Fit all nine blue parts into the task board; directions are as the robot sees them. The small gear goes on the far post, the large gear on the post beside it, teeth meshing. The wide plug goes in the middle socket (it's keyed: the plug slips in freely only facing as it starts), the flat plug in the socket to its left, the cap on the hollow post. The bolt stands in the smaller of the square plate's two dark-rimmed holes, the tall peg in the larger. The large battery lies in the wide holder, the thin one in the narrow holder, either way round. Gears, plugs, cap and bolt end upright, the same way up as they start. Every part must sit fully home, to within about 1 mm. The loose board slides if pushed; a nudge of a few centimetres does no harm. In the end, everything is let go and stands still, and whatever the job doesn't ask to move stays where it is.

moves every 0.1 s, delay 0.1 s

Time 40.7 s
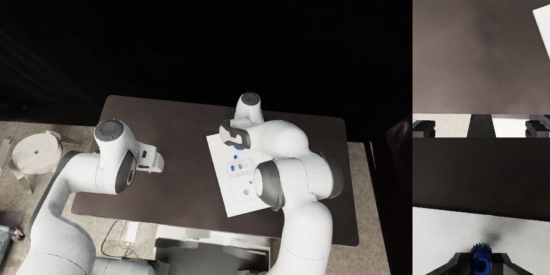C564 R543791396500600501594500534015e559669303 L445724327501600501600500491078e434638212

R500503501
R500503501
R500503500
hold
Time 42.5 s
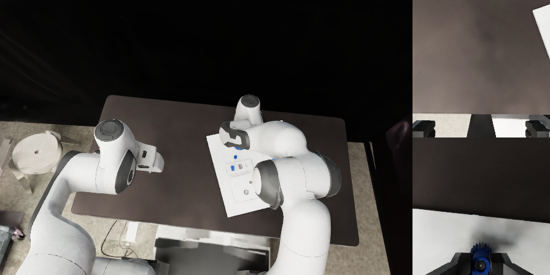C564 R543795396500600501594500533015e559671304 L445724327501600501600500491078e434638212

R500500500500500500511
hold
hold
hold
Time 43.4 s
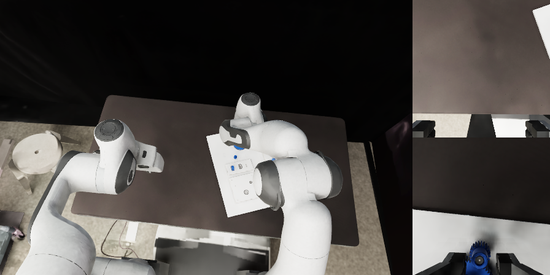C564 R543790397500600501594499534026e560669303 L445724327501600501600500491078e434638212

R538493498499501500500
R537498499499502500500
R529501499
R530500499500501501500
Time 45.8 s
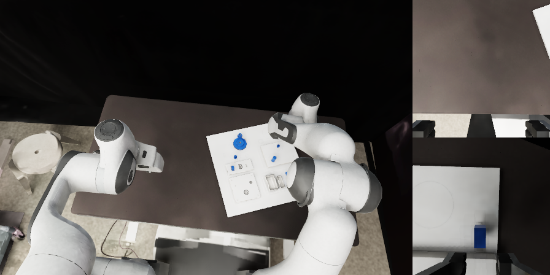C564 R597788394501600501597499526026e580667300 L445724327501600501600500491078e434638212

hold
hold
hold
R498504504
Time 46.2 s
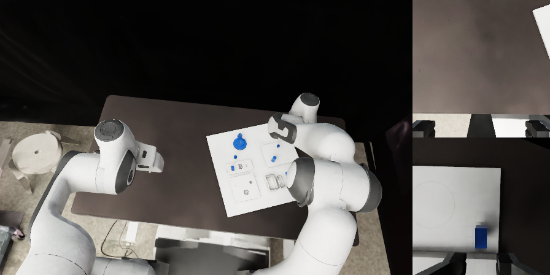C564 R597788394500600501597499526026e580667300 L445724327501600501600500491078e434638212

R497508508
R497509510
R498505506
R500503502
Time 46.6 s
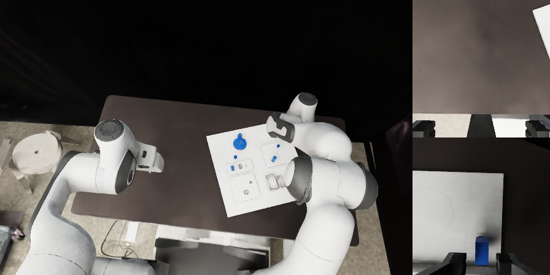C564 R596790397500600501596500526026e580670302 L445724327501600501600500491078e434638212

R500505500
R500508500
R500508502
R500507502
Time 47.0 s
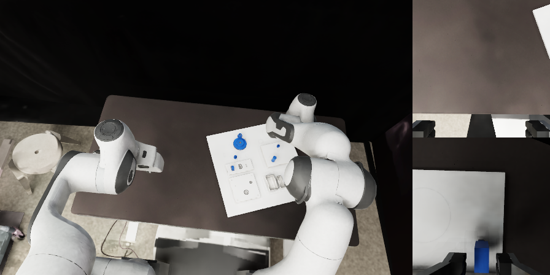C564 R596793397500600501596500526026e580672303 L445724327501600501600500491078e434638212

R500505502
R500502501
hold
hold
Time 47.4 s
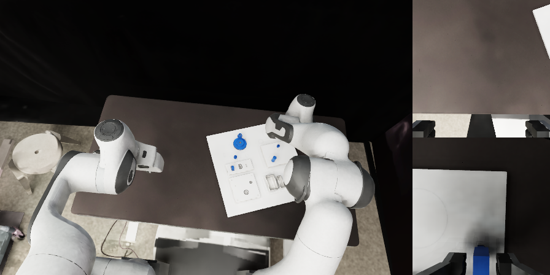C564 R596794398500600501596500526026e580673304 L445724327501600501600500491078e434638212

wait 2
R500500499500500500491
R500500499500500500491
R500500499500500500487
R500500500500500500490
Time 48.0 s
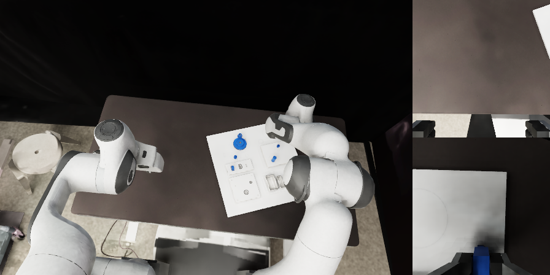C564 R596794398500600501596500526013e580673304 L445724327501600501600500491078e434638212

R500500500500500500490
R500500500500500500495
R500500500500500500495
R500500500500500500495
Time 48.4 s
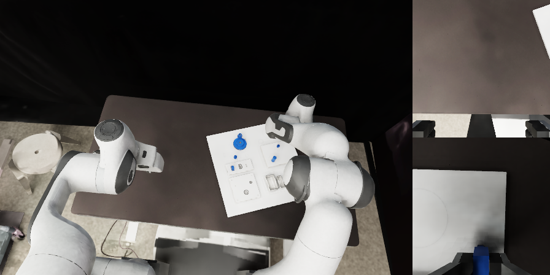C564 R596794398500600501597500526012e580673303 L445724327501600501600500491078e434638212

hold
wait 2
R498491498
R495481496
R484479487
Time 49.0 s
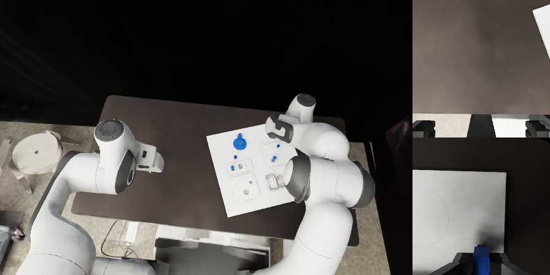C564 R595792398500600501597500526012e579672303 L445724327501600501600500491078e434638212

R475486480
R476496481
R478498482
R478498480
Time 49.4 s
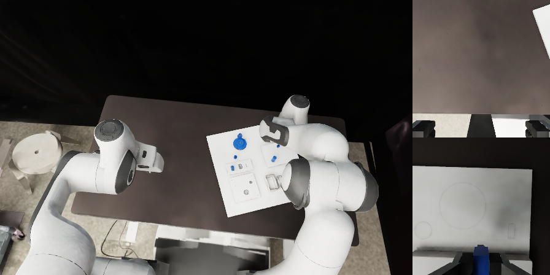C564 R586787391500600501596500526012e575664298 L445724327501600501600500491078e434638212

R474499477
R472500477
R474500478500501500490
R475500479
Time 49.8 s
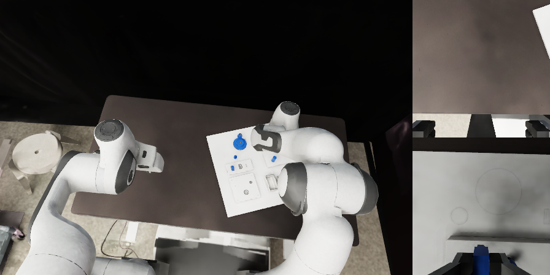C564 R575787383500600500597500526012e571659295 L445724327501600501600500491078e434638212

R473499479
R473499478
R474499478
R474499478500501500490
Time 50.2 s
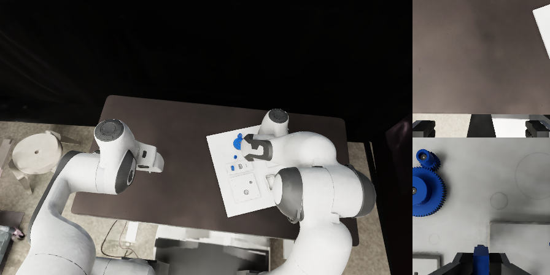C564 R564787375500600500597500526012e567655291 L445724327501600501600500491078e434638212

R474500479
R474500479
R475500480
R480500483
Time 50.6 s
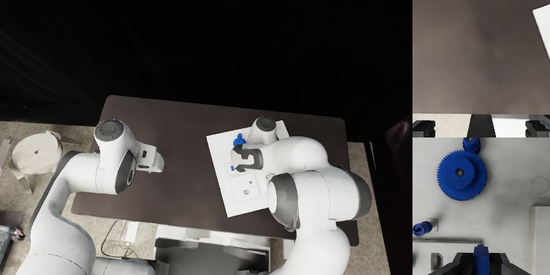C564 R554787367500600500597500525012e563652288 L445724327501600501600500491078e434638212

R484501486
R487501489
R490500492
R493502494
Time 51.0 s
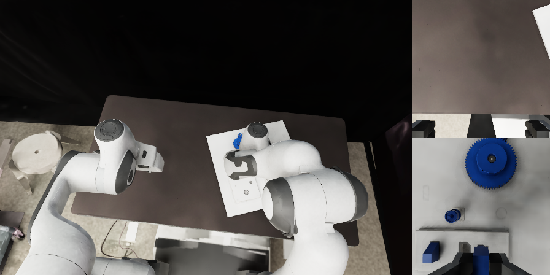C564 R546787361500600500597500525012e560650286 L445724327501600501600500491078e434638212

R495505496
R496507497
R496507498
R496505498
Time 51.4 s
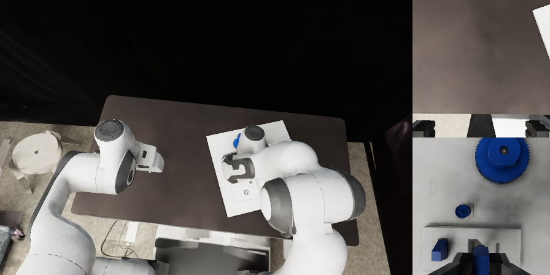C564 R543789359500600500597500525012e559650287 L445724327501600501600500491078e434638212

R496505497
R497505498
R499503499
hold
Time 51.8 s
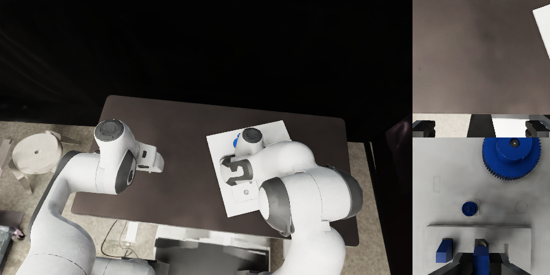C564 R542791358500600500597500525012e558651287 L445724327501600501600500491078e434638212

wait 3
R500501501
R499503500500501499490
R499504500
R499504500
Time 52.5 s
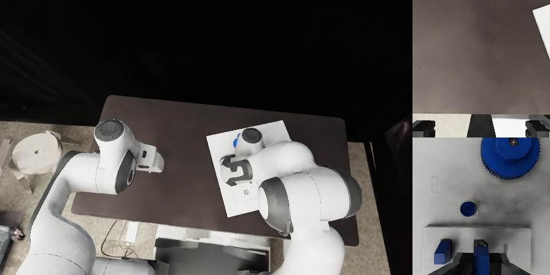C564 R542791358500600500597499524012e557651288 L445724327501600501600500491078e434638212

R501503501
R501503501
R500503501
hold
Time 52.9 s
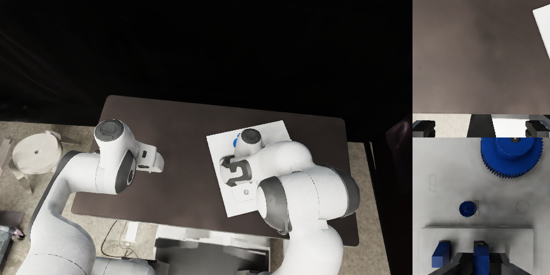C564 R542792358501600500597499524012e557652288 L445724327501600501600500491078e434638212

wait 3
R500502500
R500503500
R500505500
R500505500
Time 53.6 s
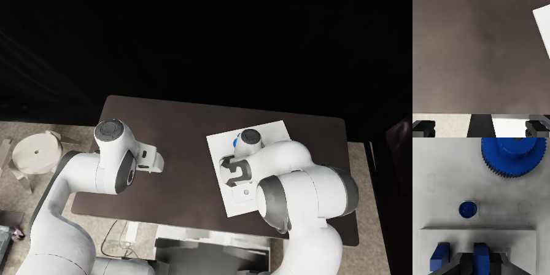C564 R542793358501600500597499524012e557652289 L445724327501600501600500491078e434638212

R500503500
R500502500
hold
hold
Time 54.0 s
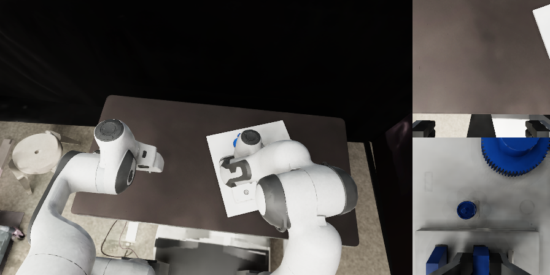C564 R542795358501600500597499524012e557653290 L445724327501600501600500491078e434638212

hold
hold
R500500500500500500514
R500500500500500500508
R500500500500500500508
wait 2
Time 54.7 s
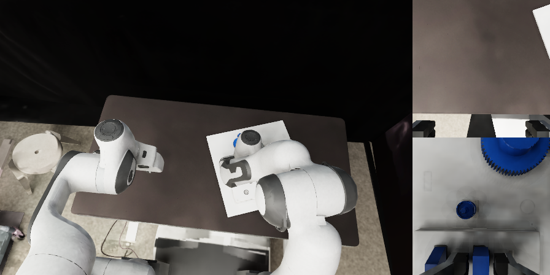C564 R542795358501600500597499524020e557653290 L445724327501600501600500491078e434638212

hold
hold
R500490500
R500480500
R512476505
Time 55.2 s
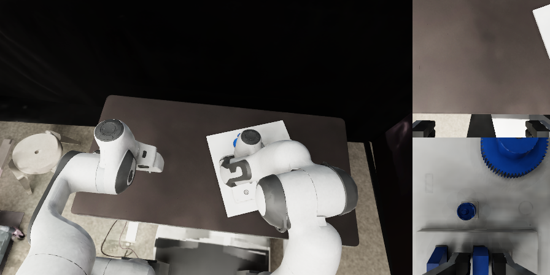C564 R542793359501600501597499524018e557652289 L445724327501600501600500491078e434638212

R524480510
R524490510
R523496511
R522499512
